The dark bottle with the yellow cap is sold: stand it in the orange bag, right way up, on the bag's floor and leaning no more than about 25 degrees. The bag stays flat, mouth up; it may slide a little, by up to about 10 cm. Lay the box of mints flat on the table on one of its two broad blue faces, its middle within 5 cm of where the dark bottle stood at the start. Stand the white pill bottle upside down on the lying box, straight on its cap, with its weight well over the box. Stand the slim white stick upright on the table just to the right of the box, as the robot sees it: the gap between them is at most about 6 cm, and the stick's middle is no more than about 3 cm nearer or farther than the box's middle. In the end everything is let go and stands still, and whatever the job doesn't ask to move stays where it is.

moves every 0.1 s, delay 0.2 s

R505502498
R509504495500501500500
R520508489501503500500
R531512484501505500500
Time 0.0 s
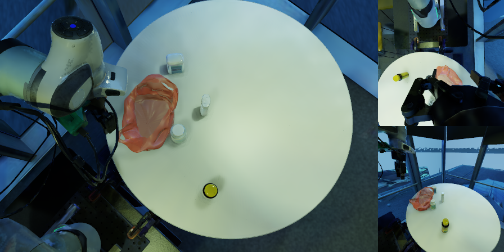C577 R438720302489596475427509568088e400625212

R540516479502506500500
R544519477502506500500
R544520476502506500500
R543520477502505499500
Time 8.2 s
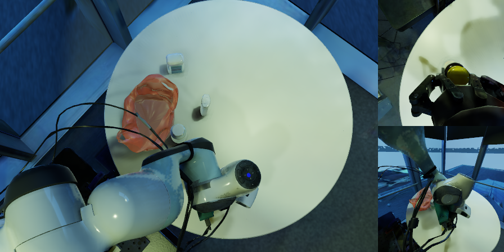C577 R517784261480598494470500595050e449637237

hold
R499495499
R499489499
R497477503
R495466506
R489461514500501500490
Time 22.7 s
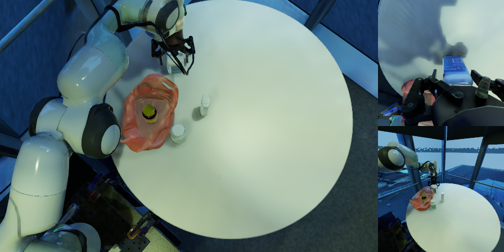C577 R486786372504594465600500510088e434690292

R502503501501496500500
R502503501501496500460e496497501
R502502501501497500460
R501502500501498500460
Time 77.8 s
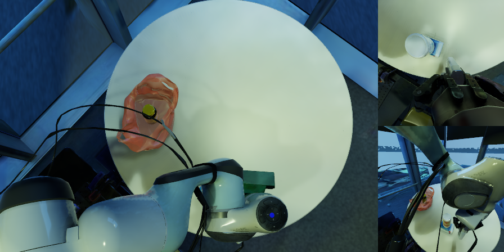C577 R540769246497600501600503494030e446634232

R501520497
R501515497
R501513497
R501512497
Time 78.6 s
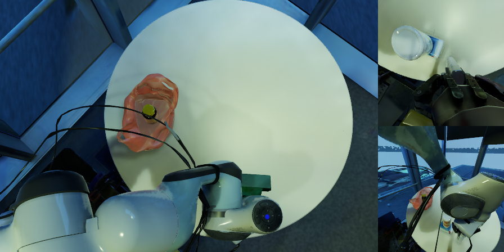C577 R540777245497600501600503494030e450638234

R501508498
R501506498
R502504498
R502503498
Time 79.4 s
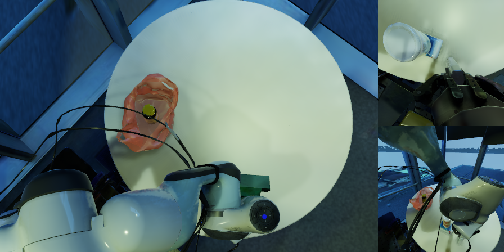C577 R540780244499600501600501494030e452638235

hold
hold
R500499500500500500515
R500499500500500500515
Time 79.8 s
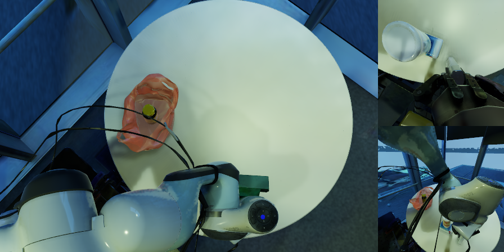C577 R540780244500600501600500494030e452638235

R500499500500500500526
R499499500500500500519
R499494500500500500510
R499488500
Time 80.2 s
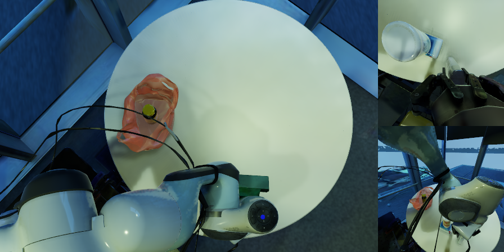C577 R540780244500600501600500494050e452638235

R499475500
R499462500
R497451498
R495444497
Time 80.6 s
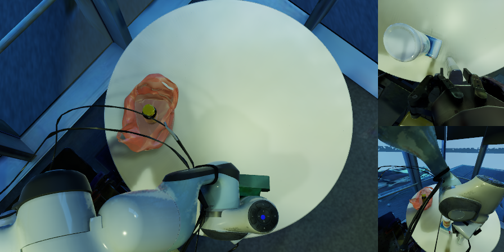C577 R541778245501600501600499494056e450637234

R494443498498501502500
R493444498498502502500
R494455499498502502532
R495465498497503502532
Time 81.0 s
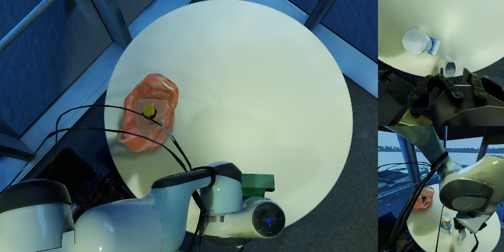C577 R541764245502600503600498496056e444633230

R496479497497503502530
R497488497497503503521
R498494497497503503512
R499496497496503503500
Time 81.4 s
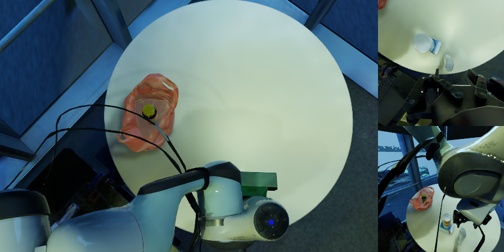C577 R540755245502600503600498497081e438630226

R500496497496503502500
R500496497497503502500
R501496498497502502500
R501497498
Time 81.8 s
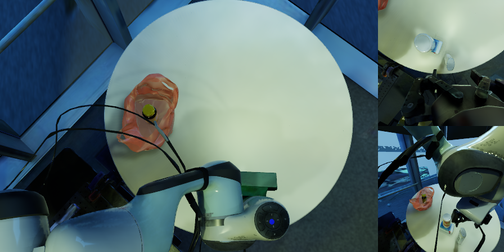C577 R540755245501600502600499496088e437630226

R502499499
hold
R501502500
R501503499
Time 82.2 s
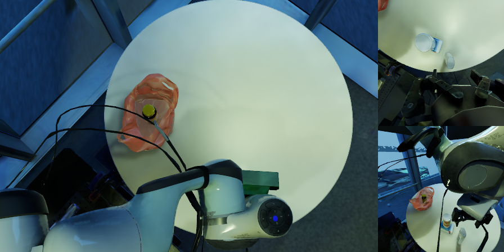C577 R540753244500600500600500494088e437630226

R501502500
hold
hold
hold
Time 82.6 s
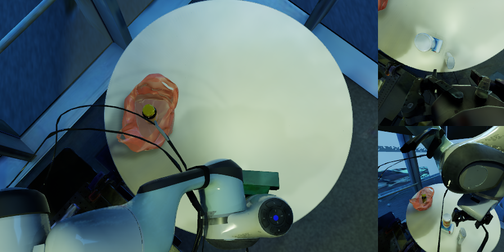C577 R540754244499600500600501494088e438630227

hold
hold
hold
hold
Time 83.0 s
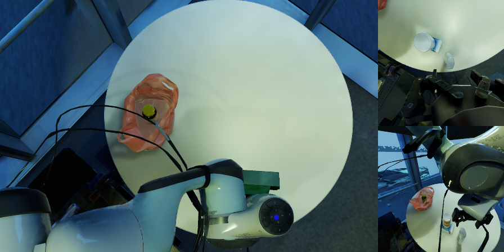C577 R540754244499600500600501494088e438630227

hold
hold
hold
hold
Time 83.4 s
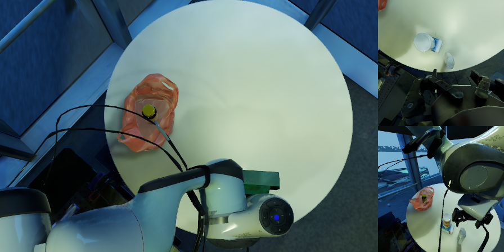C577 R540754244499600500600501494088e438630227

hold
hold
hold
hold
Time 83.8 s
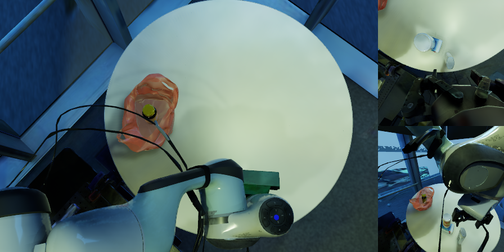C577 R540754244499600500600501494088e438630227

done
